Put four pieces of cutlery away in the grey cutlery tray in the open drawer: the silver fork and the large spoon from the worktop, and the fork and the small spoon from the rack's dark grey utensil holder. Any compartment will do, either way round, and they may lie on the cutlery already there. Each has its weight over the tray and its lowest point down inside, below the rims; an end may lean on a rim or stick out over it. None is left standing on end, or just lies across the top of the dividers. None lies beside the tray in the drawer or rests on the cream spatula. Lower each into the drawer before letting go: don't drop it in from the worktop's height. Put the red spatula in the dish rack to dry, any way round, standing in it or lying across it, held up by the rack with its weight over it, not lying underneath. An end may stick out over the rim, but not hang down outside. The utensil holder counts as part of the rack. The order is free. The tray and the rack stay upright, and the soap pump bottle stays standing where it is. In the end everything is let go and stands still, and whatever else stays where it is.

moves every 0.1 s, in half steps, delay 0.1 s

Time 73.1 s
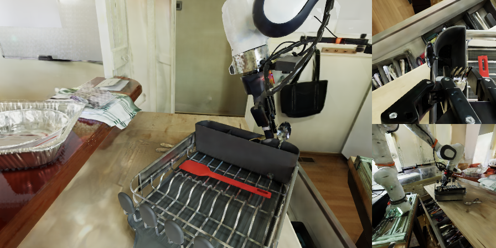C526 R560557376535590475447497415025e636437356

R523350484507502500490
R530364480510502501490
R531394482509502499490
R529420486508502498490
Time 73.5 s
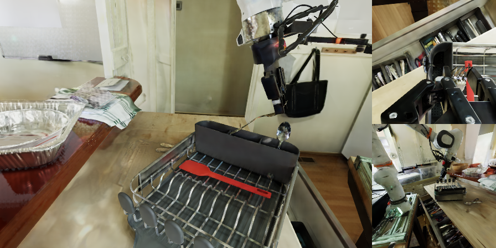C526 R561541372532592477448496415025e646435354

R525452495507504496490
R521472504508504493490
R518484508507504492490
R517486509507504492490
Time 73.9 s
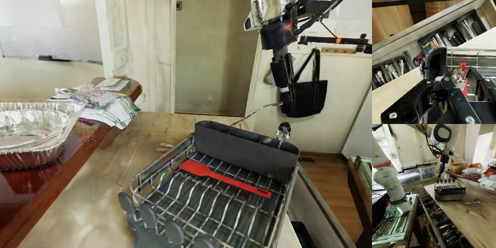C526 R563537371530593477448496415025e651435353

R515486510507504492490
R515484510507504492490
R511484507505502493490
R505484504
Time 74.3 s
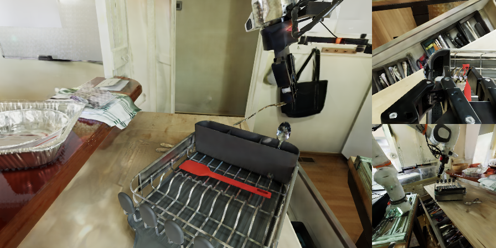C526 R565537371532592479446499416025e652435353

R499488503
R497492502
R497498502
hold
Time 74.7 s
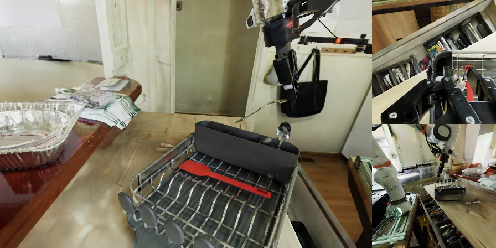C526 R565535372533592479446500416025e652435353

hold
hold
hold
hold
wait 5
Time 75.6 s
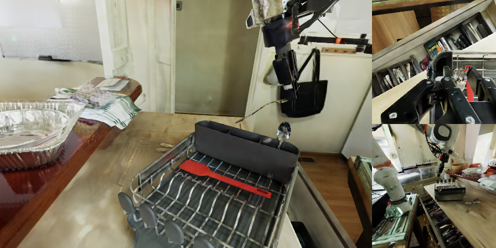C526 R565535372534592479446501416025e651435353

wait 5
R510502510501500502490
R524504521503498505490
R555514551505496509490
R587522574507496512490
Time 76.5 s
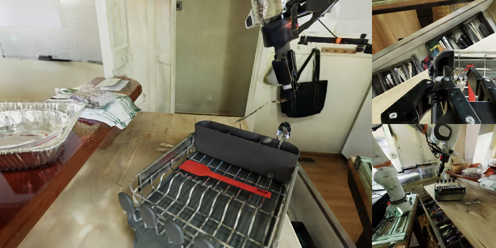C526 R567536376534592482447503415025e654435353

R614544593506494515490
R630562600505492516490
R633586594502488511490
R629604587500484507490
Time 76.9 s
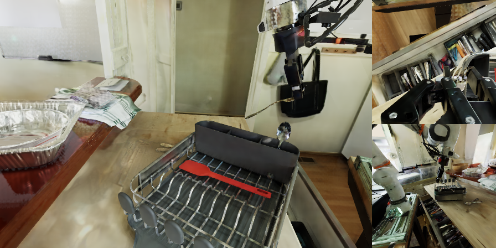C526 R584544393534593486451505413025e660435354

R620620579497482502490
R610628575496480500490
R599636574495480499490
R592644578494480497490
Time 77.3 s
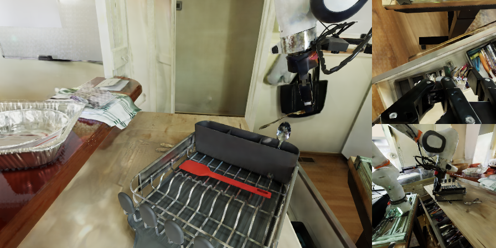C526 R599559404536592488458504410025e660435356

R576644576495480496490
R564642574496480498490
R546638571498480501490
R531636570499482505490
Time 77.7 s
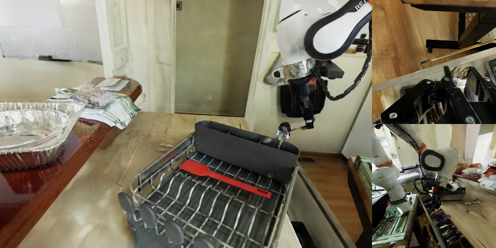C526 R610580416539592490467503406025e645437362

R512638569500482512490
R497642571500482516490
R477644569500484523490
R465644567502484527490
